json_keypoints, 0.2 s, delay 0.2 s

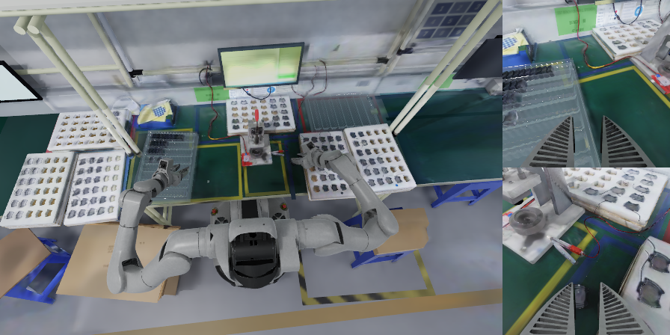R 516 -281 48, 52 32 -79, 54 -84 1, 36. L 451 317 145, 67 -25 -70, -34 -94 0, 41. Camera -167 9 1290, 46 -3 -89, -8 -100 -1
{"right": {"points": [453.7, -319.4, 143.1, 501.0, -257.7, 47.6, 530.9, -304.5, 48.3]}, "left": {"points": [370.7, 346.3, 229.1, 440.3, 287.9, 145.0, 461.4, 345.4, 144.8]}}

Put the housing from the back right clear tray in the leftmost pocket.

{"right": {"points": [444.4, -308.6, 130.3, 493.8, -247.8, 35.0, 522.1, -297.2, 35.2]}, "left": {"points": [370.8, 346.3, 229.2, 440.1, 287.3, 145.0, 461.6, 345.8, 144.8]}}
